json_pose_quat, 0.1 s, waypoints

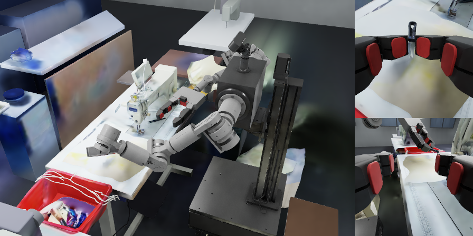R 397 68 265, 26 95 -18, 96 -26 0, 106. L 591 370 208, 37 -66 -65, -86 -51 2, 2. Camera -253 1516 1363, 31 -77 -56, -93 -37 0
{"right": {"position": [0.397, 0.068, 0.265], "rotation": [0.386, -0.611, -0.468, -0.509], "gripper": 0.106}, "left": {"position": [0.591, 0.370, 0.208], "rotation": [0.215, 0.792, -0.448, 0.355], "gripper": 0.002}}

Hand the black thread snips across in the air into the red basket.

{"right": {"position": [0.392, 0.068, 0.258], "rotation": [0.389, -0.613, -0.470, -0.502]}, "left": {"position": [0.625, 0.550, 0.203], "rotation": [0.112, 0.883, -0.235, 0.390], "gripper": 0.000}}
